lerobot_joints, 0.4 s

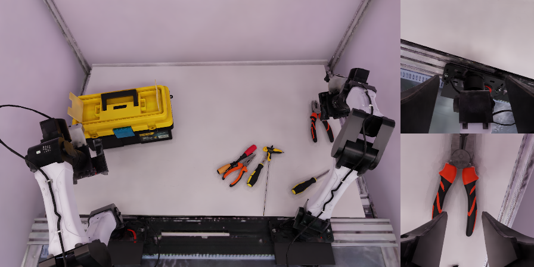R joints -23 115 88 -39 -11 -30, 417 -469 73, 43 2 -90, 15 -99 5, 48. L joints 22 53 62 -80 1 4, 131 360 196, 32 10 -94, 31 -95 0, 88. Camera -172 -7 975, 50 3 -87, 1 -100 -3
{"right_j1.pos": -23.4, "right_j2.pos": 115.4, "right_j3.pos": 87.6, "right_j4.pos": -38.8, "right_j5.pos": -11.1, "right_j6.pos": -29.6, "right_grip.pos": 55, "left_j1.pos": 21.9, "left_j2.pos": 52.9, "left_j3.pos": 61.9, "left_j4.pos": -79.8, "left_j5.pos": 0.7, "left_j6.pos": 3.8, "left_grip.pos": 99}

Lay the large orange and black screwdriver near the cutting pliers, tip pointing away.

{"right_j1.pos": -18.9, "right_j2.pos": 87.4, "right_j3.pos": 59.0, "right_j4.pos": -43.4, "right_j5.pos": 2.0, "right_j6.pos": 6.3, "right_grip.pos": 62, "left_j1.pos": 21.9, "left_j2.pos": 52.9, "left_j3.pos": 61.9, "left_j4.pos": -79.8, "left_j5.pos": 0.7, "left_j6.pos": 3.8, "left_grip.pos": 100}
